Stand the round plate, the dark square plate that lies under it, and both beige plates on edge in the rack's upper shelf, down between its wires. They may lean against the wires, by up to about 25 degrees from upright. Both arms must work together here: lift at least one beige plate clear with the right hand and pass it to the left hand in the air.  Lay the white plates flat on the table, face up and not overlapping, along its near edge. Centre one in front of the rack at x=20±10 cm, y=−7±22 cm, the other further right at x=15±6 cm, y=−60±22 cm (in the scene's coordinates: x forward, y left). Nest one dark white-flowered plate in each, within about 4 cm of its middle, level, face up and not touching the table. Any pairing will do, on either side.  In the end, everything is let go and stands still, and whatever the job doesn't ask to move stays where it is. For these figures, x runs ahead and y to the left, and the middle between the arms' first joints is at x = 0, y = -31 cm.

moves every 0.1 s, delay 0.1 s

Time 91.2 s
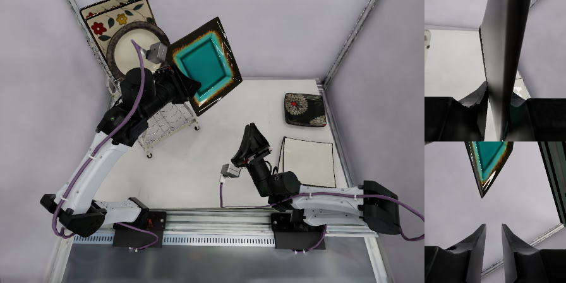C561 R527646347455456578540412473021 L488627373555515582574446461014

R508585519472519481500 L505466479508518496490
R507581517474517481500 L505466479507518496490
R508571516479516481500 L510469476507517495490
R511560514483514482500 L517473471505519494490
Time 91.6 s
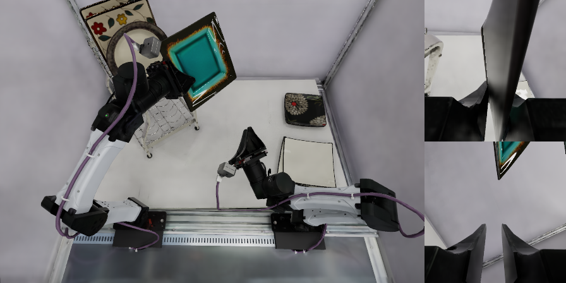C561 R526654348458466584537409482021 L484624375554514583576449460014

R512569513480517481500 L514473473506520496490
R514582511475519480500 L506469478508519497490
R514577511477518480500 L506469479508518497490
R516570510480517481500 L509469477508517496490
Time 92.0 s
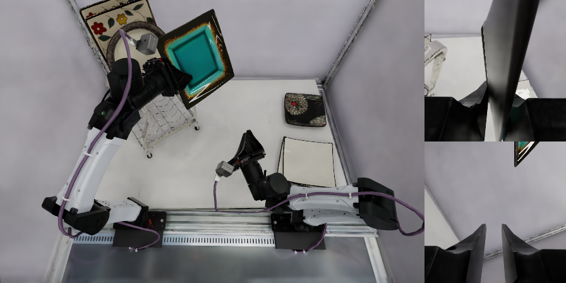C561 R526661349461476589535407490021 L481622377555514582576451457014

R521571508480520482500 L510469475508519497490
R523579506478522482500 L508468477508520498490
R522572505481520481500 L509471477507519497490
R525565505483520481500 L510472477507518497490
